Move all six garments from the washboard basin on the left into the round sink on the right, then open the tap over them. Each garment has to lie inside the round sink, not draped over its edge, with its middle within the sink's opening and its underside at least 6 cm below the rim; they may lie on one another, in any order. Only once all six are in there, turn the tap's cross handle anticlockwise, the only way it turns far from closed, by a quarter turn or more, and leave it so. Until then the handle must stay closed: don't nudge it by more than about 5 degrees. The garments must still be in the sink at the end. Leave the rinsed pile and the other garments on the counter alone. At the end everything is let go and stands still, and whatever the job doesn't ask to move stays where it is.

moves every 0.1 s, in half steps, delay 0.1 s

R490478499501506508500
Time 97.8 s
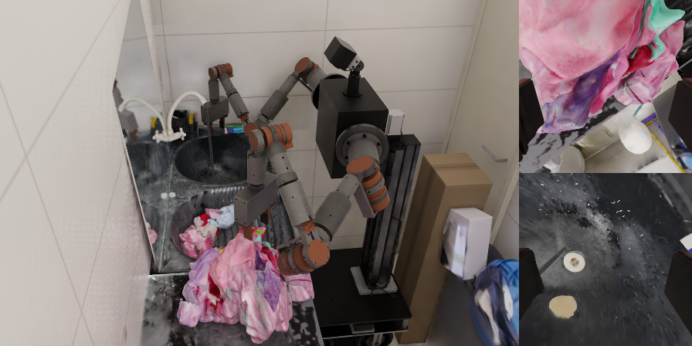C535 R441777732498600501565500576072e484754692 L489724492499600501558500582072e522704446

R482454502505512515500 L500504498
R468422501510522525500 L500504498
R456398498511528535500e494442459
R448378495512532541500e494436459
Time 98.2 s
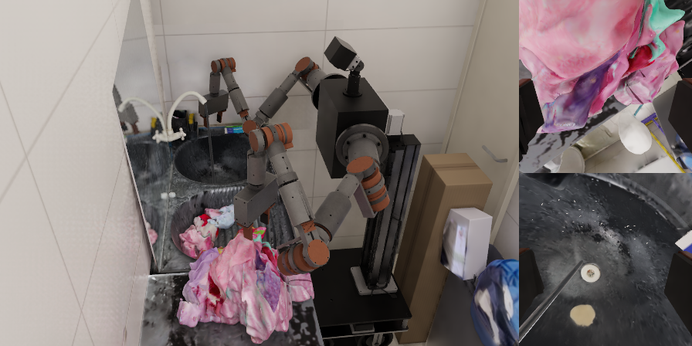C535 R435763732482598508575508566072e483748688 L489724492499600501558500582072e522704446

R444364495514536545500
R442358497514536545500
R442358497514536545500
R444358495516536546500e480480520
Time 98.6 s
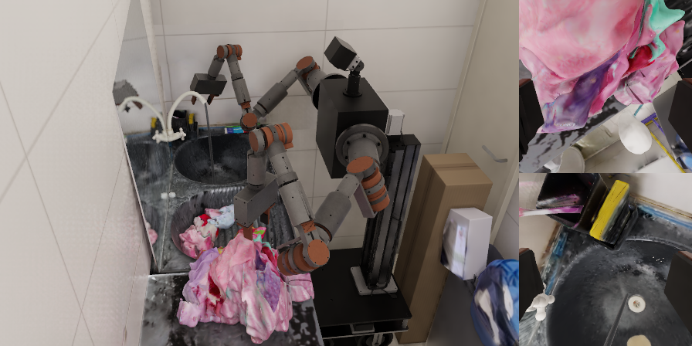C535 R421729730452582530585535540072e481736683 L489724492499600501558500582072e522704446

R444358495516536546500e471484535
R443360491517532550500
R446362473515528552500
R453372445517518554500e493496513
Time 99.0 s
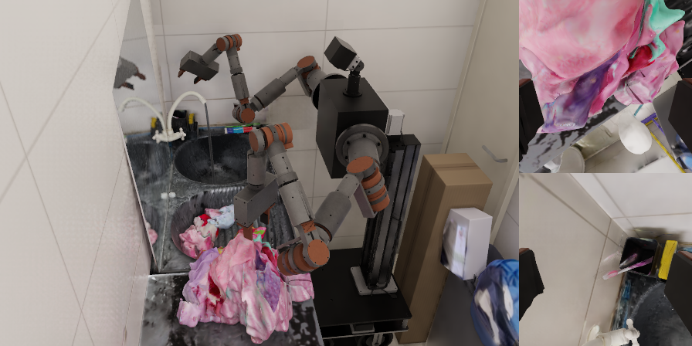C535 R409699725434555551573564525072e479733685 L489724492499600501558500582072e522704446

R457380424519510558500e492512521
R467406398519496556500
R478432373519482552500
R489462358520470546500e514566523
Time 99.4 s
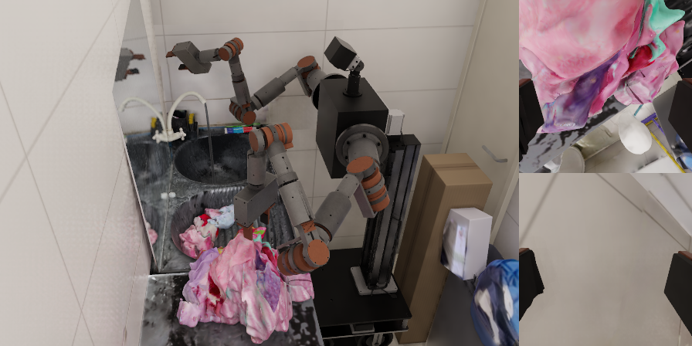C535 R402680706418520553543584535072e480738687 L489724492499600501558500582072e522704446

R498486353522462540500e508572543
R506502354523460534500
R512518352523456530500
R512520352523456530500
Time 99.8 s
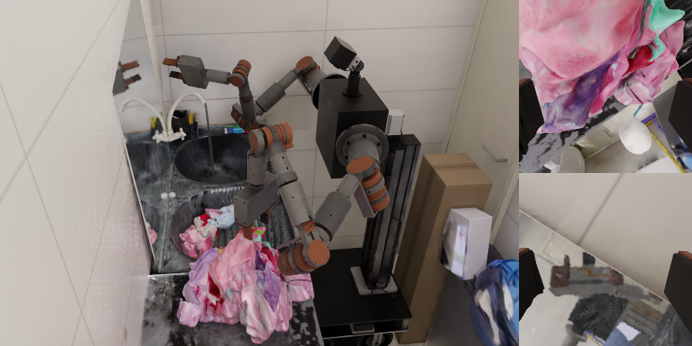C535 R403678672404488524503583555072e483751694 L489724492499600501558500582072e522704446

R512524354523456528500e501544558
R512524354523456528500e493532558
R514520357523456528500
R518528357526454527500
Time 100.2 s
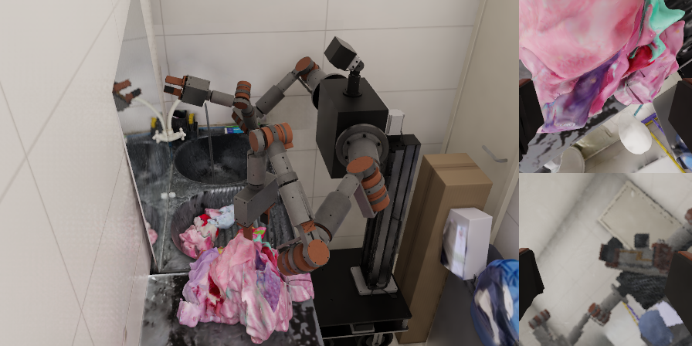C535 R405682639408464486464570561072e483759705 L489724492499600501558500582072e522704446

R520534357528454525500
R528552370535454517500
R537564381541452510500e458466564
R547582410548458499500e445436577
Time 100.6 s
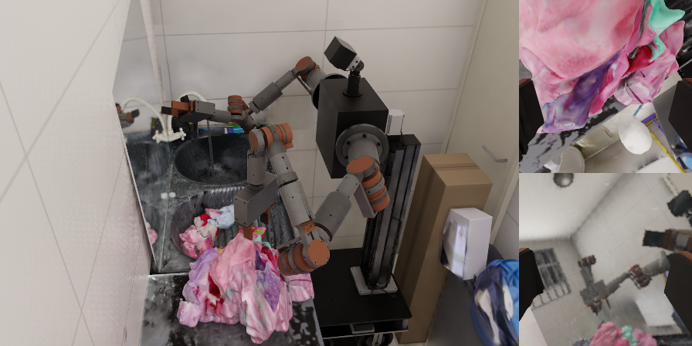C535 R414696606428466439431546556072e475752719 L489724492499600501558500582072e522704446

R554594437551464491500
R559598471556472485500
R561604496558480479500
R563602516556486477500
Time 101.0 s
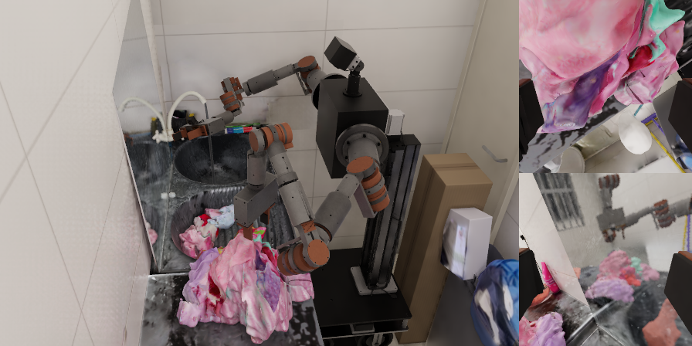C535 R426716599440502420425535556072e465735731 L489724492499600501558500582072e522704446

R563606532557492473500
R565606540557494471500e490442503
R564604546557496471500e495466485
R566608548557496469500
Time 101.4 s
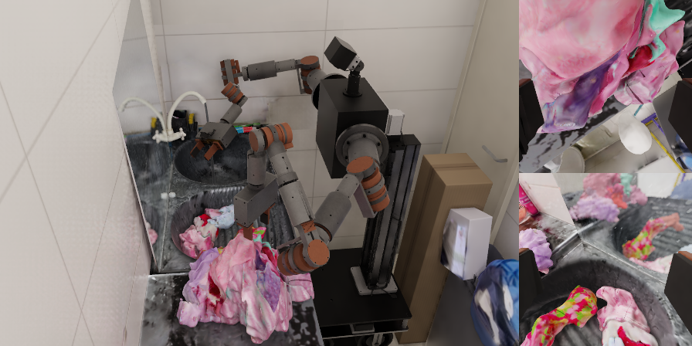C535 R439741609450550429430524567072e461719733 L489724492499600501558500582072e522704446

R566606546557496469500
R564606546555498469500
R566606546555498469500e510520435
R557594539549496472500e512532437
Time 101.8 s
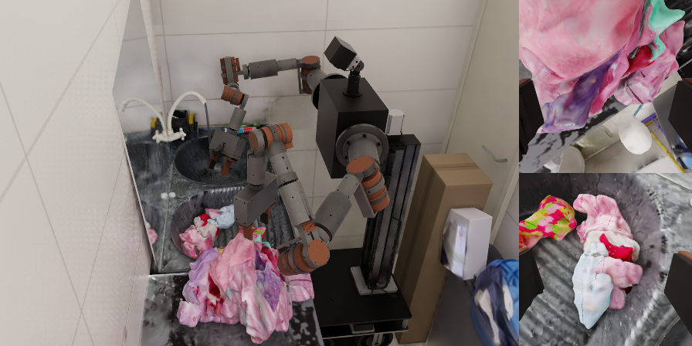C535 R453764620467586460433509574072e462716724 L489724492499600501558500582072e522704446

R551582531540496476500
R536558525530498485500
R523538516519498490500
R509520509509500495500
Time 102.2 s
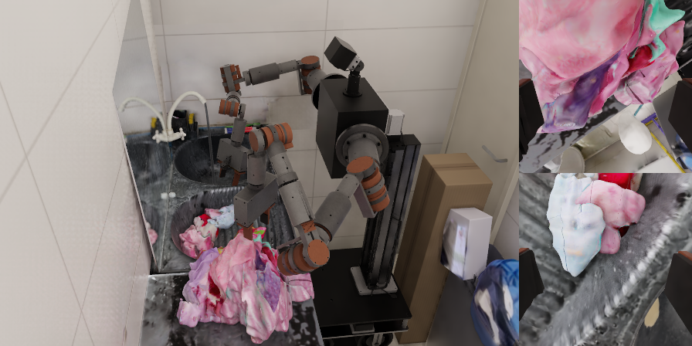C535 R461777625481596481433502574072e464719715 L489724492499600501558500582072e522704446

R502506500
hold
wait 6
R503516488500492496500
R506532474501484494500
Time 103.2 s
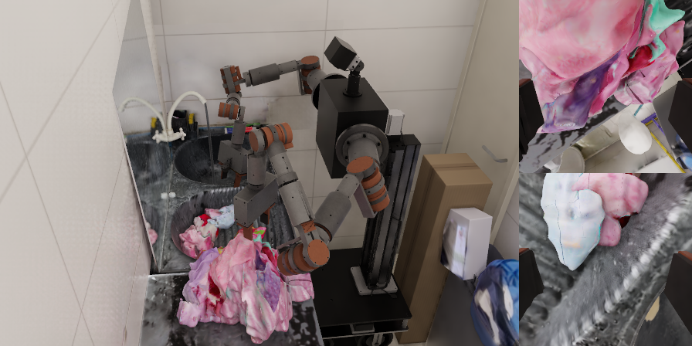C535 R462779624482597481431502572072e465721712 L489724492499600501558500582072e522704446

R510552461501480490500
R513568449501474488500
R508574463503484492500
R502576476502494496500e524556476
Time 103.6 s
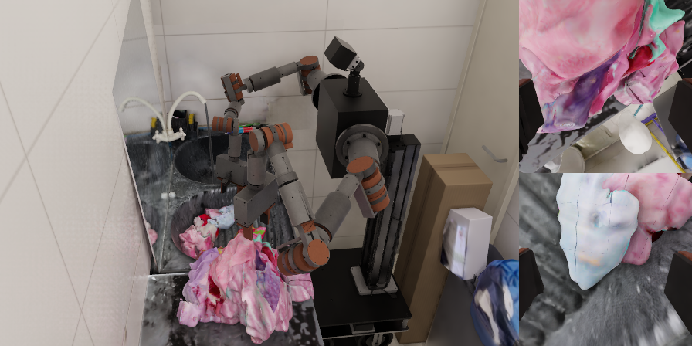C535 R463792615492598480421506561072e468728707 L489724492499600501558500582072e522704446

R501560486e519550486
R503544490
R499534492
R501528494
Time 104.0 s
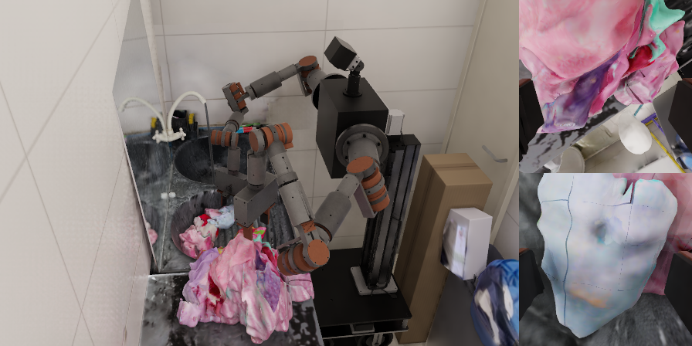C535 R463803613493598480420507560072e471735704 L489724492499600501558500582072e522704446

R500514498500500498460
R500504500500500498460
R500502500500500500460
R500500502500500500461
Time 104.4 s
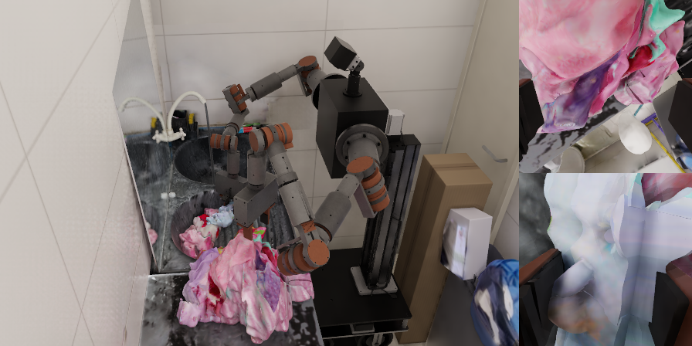C535 R462805612493598480421507560032e472736703 L489724492499600501558500582072e522704446

R500500500500500500469
R500500500500500500469
R500500500500500500469
hold
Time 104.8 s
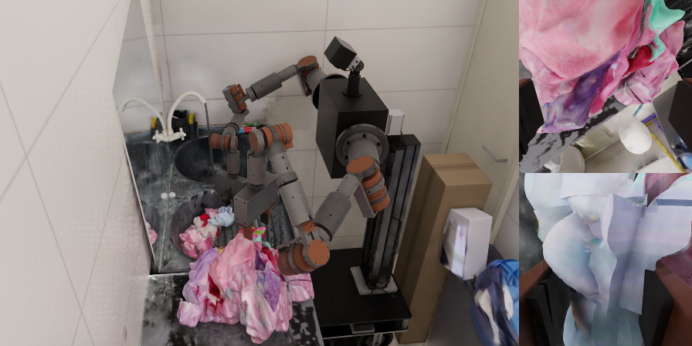C535 R463805612493598480421507560032e472736703 L489724492499600501558500582072e522704446

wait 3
R499478508502506500490
R499454514506514503490
R496424520510522503490
R494402526514528503490
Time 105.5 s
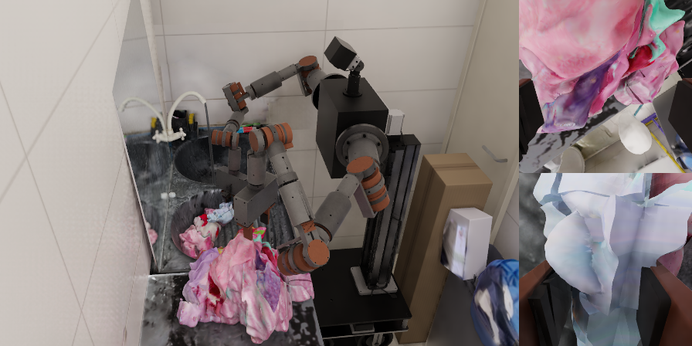C535 R463796616491599486427503569029e471731702 L489724492499600501558500582072e522704446

R491386529516532503472e498448474
R493378535516534503472e503448470
R493404552514536505472
R491428571513536509490
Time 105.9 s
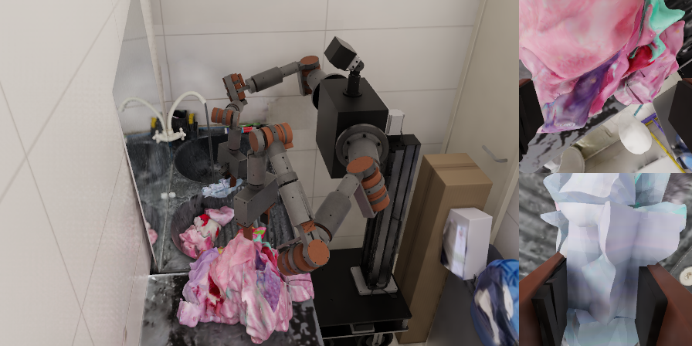C535 R462771628486599504451490587029e469720701 L489724492499600501558500582072e522704446

R491464596513538511490
R489494612511542515490
R491534612510546519490e486550559
R496566608510550521490e495568556
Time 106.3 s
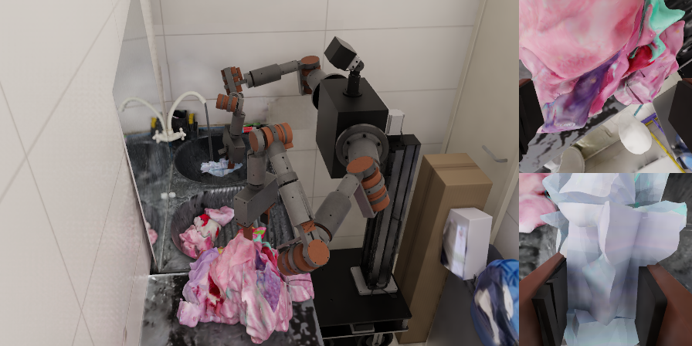C535 R460772651477596518486478597029e466723710 L489724492499600501558500582072e522704446

R502580603508552521490
R500582604510550521490
R500582606512550521490
R502582607510552521490
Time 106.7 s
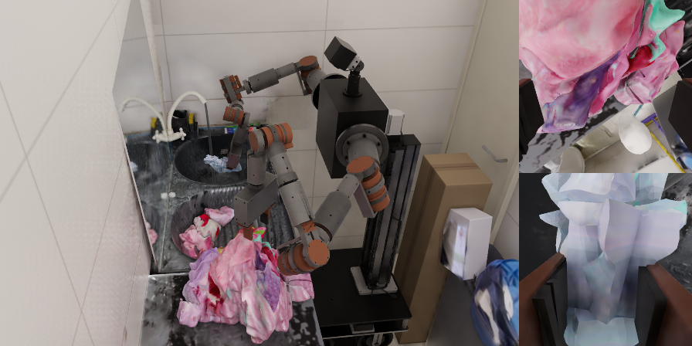C535 R460788671472590534524473593029e467735721 L489724492499600501558500582072e522704446

R504582605510552521490
R502582605510552521490
R504584605510550521490
R504582607512552521490
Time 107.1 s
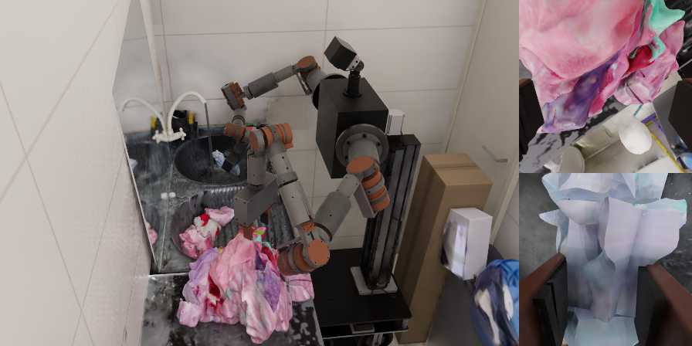C535 R460805693474582551563475573028e470747733 L489724492499600501558500582072e522704446

R503574591509540515490
R503568575505526511490
R503554549504512504490
R503542528e506506519
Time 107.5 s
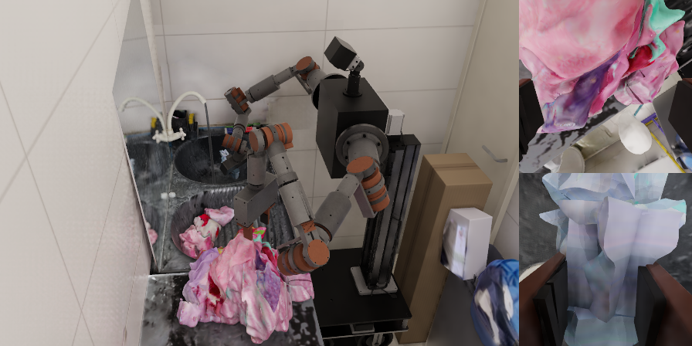C535 R461820710480577560580477556028e474755742 L489724492499600501558500582072e522704446

R501538512e503504508
R500534504
R500516500
hold
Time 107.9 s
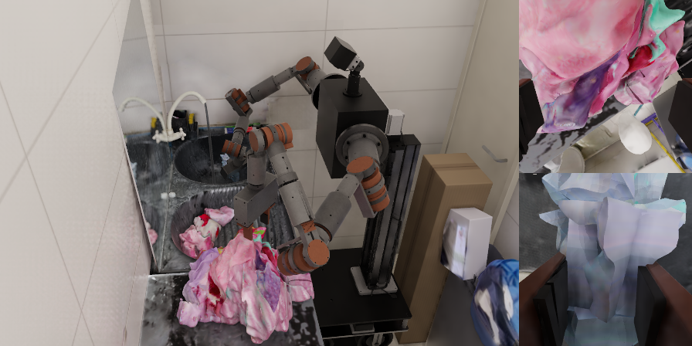C535 R461826712480577560580477556028e475757744 L489724492499600501558500582072e522704446

hold
hold
R498500500500500502527
R500500500500500500527
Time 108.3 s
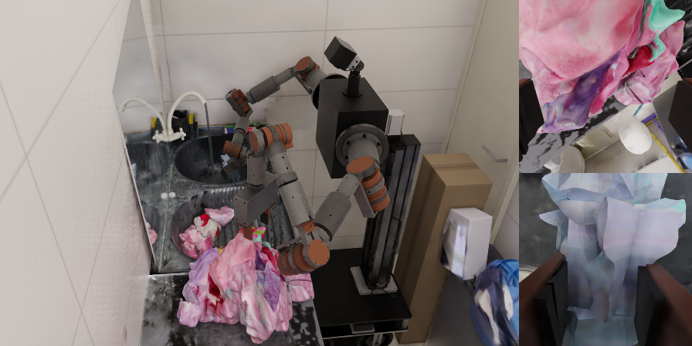C535 R461827712480577560580477556038e475757744 L489724492499600501558500582072e522704446

R500500500500500500516
hold
hold
hold
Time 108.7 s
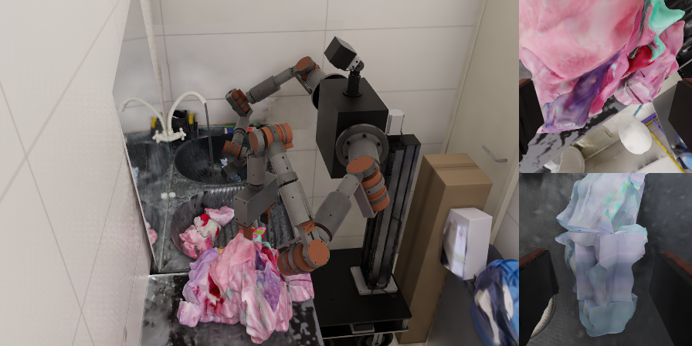C535 R461827712480577560580477556054e475757743 L489724492499600501558500582072e522704446

R503480492
R506458482
R494446495505486513500 Le517480490
R485438513508472523500 Le519476488
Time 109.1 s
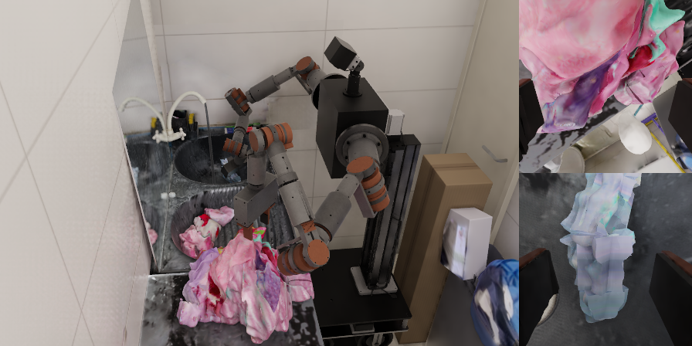C535 R461819710474575561578479559054e474754743 L489725493500600501558499582072e522703445

R477432528513460531500 L502498496
R470426537517452538500
R470424539518448540507 L499496490512494505500
R470422541518448542507 L496492478521488508500
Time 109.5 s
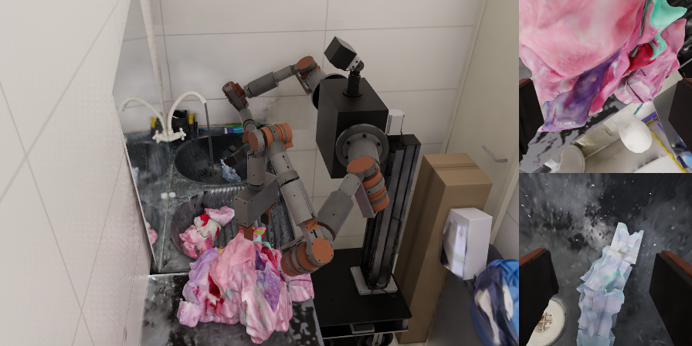C535 R455801718431552550553491584060e469744747 L488724491497600506555496583072e533700441

R475430536517454538500 L495488463527480511500
R477438532515460532500e479444508 L496484459535478513500
R484456523510472523500e482452500 L500488462527482509500e587502476
R487468515506480517500 L499494468516484505500e494574501
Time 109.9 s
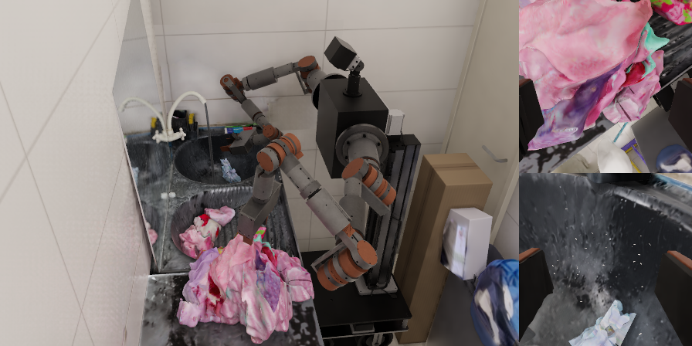C535 R450790725411531533532492594061e466735750 L488721483487595527544482588072e547700435

R493486505503490506500 L495500491510492505500
L496498502
hold
hold
